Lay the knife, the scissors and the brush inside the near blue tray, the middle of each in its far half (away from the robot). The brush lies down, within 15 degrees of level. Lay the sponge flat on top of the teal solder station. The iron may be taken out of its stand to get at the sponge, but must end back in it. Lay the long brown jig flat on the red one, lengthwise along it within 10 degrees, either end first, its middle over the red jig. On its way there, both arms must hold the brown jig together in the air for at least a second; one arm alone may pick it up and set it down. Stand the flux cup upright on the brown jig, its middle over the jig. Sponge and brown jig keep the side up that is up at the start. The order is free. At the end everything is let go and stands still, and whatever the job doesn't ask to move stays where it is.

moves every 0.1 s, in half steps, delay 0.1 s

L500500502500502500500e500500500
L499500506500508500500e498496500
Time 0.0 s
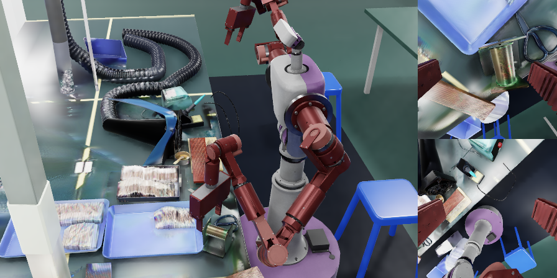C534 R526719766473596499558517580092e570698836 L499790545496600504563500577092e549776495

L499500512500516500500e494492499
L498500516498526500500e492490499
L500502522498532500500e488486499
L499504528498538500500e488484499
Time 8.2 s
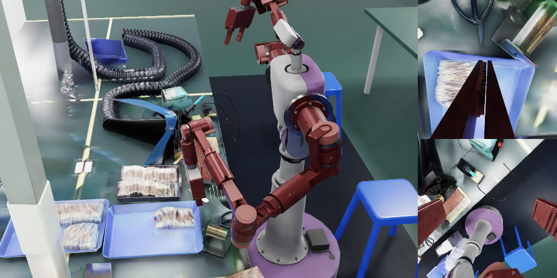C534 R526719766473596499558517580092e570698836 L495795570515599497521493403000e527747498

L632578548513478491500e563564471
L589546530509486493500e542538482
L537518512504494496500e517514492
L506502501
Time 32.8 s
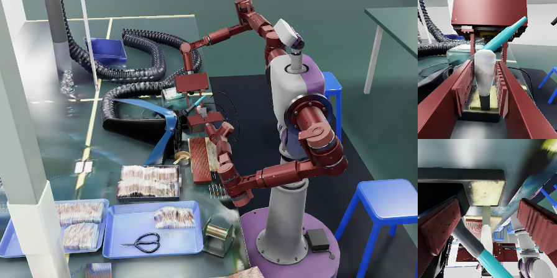C534 R482805763516582446596500528060e551717836 L487797745472504596596499528021e518772584

L500488502
L500488502
L500492500
L500494500
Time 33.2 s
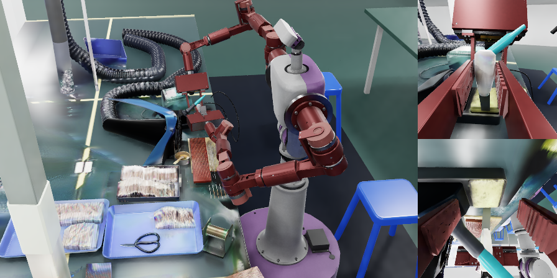C534 R482805763516582446596500528060e551717836 L486795745472504596596499528021e517771584

L498492502
L498492502
L500492502
L500492504
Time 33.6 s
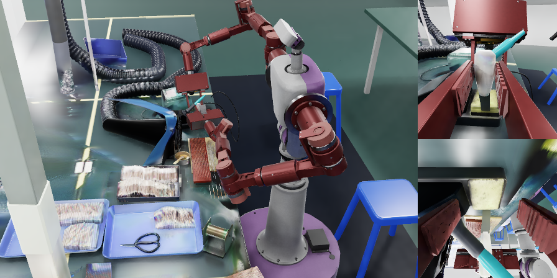C534 R482805763516582446596500528060e551717836 L486793745472504596596498528021e517769584

L500494502e504504500
L500494502e504506500
L500496502
L500496500
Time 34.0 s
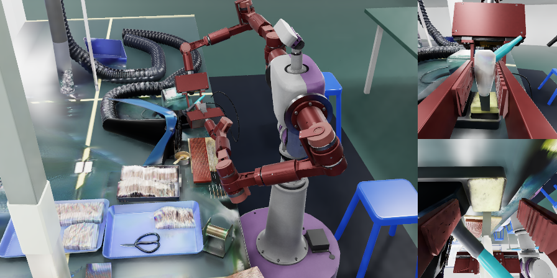C534 R482805763516582446596500528060e551717836 L486792746473504596596499528021e516769585

L500496502
L498496502
L498496502
L500496502
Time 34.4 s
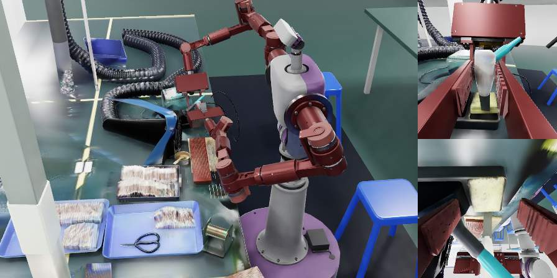C534 R482805763516582446596500528060e551717836 L486791746473504596596499528021e516768585

L500496502
L500496502
L500496502
L500496502
